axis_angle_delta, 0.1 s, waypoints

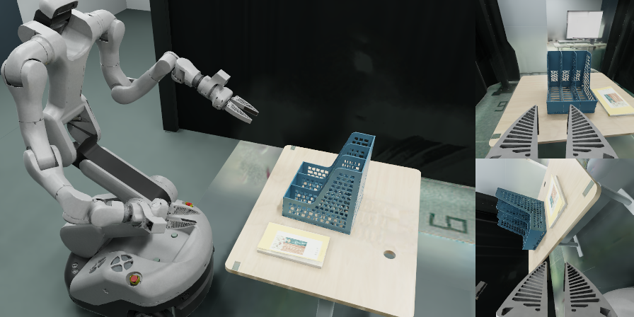R 400 -180 88, 61 67 -43, -15 -43 -89, 31. L 450 260 270, 91 -5 -42, -6 -100 -1, 56. Base. Camera 963 -1219 1136, -30 77 -56, 93 36 0

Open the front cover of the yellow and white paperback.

right position: 0.0 0.0 0.0; rotation: 0.18 -0.65 -0.74 0.4; gripper: 3.0
left position: 0.0 0.1 0.0; rotation: 0.00 0.95 0.32 0.6; gripper: 5.6
base: 0.9 -0.2 0.0
